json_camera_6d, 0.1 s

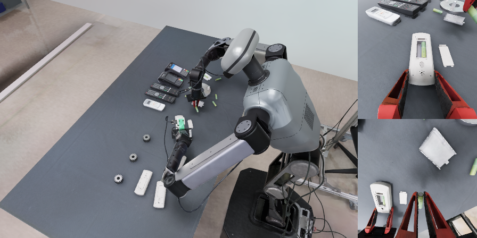R 102 -78 1502, 3 68 73, 96 -22 17, 9. L 10 69 1449, -7 -17 98, 100 -6 6, 49. Camera 1167, 0 -64 -76
{"right": {"position": [0.102, -0.078, 1.502], "rotation": [-0.272, -0.700, 0.660, 0.962, -0.217, 0.167], "gripper": 0.009}, "left": {"position": [0.010, 0.069, 1.449], "rotation": [-0.052, -0.983, -0.177, 0.996, -0.063, 0.058], "gripper": 0.049}}

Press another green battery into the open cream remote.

{"right": {"position": [0.042, -0.045, 1.469], "rotation": [-0.188, -0.765, 0.617, 0.982, -0.141, 0.124], "gripper": 0.001}, "left": {"position": [0.010, 0.072, 1.449], "rotation": [-0.055, -0.984, -0.172, 0.996, -0.066, 0.062], "gripper": 0.005}}
